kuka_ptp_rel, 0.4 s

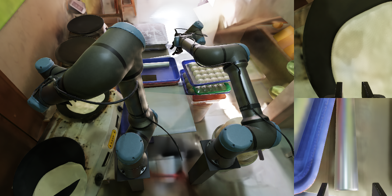R joints -86 -159 -41 -56 120 -95, 913 -157 106, 17 53 -83, 95 14 28, 58. L joints -29 -99 -119 -53 87 10, 365 569 208, 7 -3 -100, 76 -64 7, 28. Camera -260 182 1013, 60 -6 -80, -10 -99 0

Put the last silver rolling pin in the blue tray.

R: PTP_REL {A1 -2.33, A2 -2.50, A3 1.24, A4 2.15, A5 3.57, A6 -3.30}
R: GRIP(57.6)
L: GRIP(27.6)
